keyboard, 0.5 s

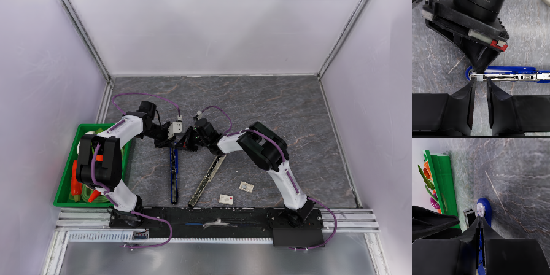R -150 933 478, -81 48 33, 53 85 5, 0. L -165 887 466, 64 77 8, 9 3 -100, 16. Camera 954, -2 87 48, 100 2 0

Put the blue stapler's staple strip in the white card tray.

L> d1 f10 k2
